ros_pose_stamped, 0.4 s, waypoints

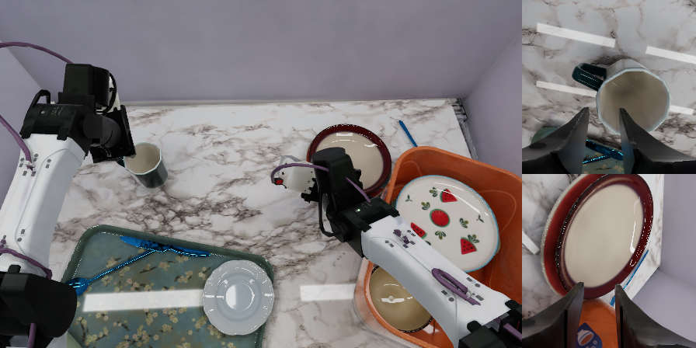R 490 -180 105, 73 -2 -68, 66 -24 71, 31. L 538 291 143, 49 11 -86, 24 -97 1, 31. Camera 159 -2 772, 45 -1 -89, -1 -100 0
right_pose: {position: {x: 0.4902, y: -0.1797, z: 0.1051}, orientation: {x: 0.725, y: 0.562, z: 0.308, w: 0.254}}
right_gripper: {position: 0.0311}
left_pose: {position: {x: 0.5375, y: 0.2909, z: 0.1427}, orientation: {x: -0.958, y: -0.119, z: -0.259, w: 0.027}}
left_gripper: {position: 0.0310}

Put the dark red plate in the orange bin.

right_pose: {position: {x: 0.4696, y: -0.1826, z: 0.0752}, orientation: {x: 0.740, y: 0.577, z: 0.266, w: 0.221}}
left_gripper: {position: 0.0301}
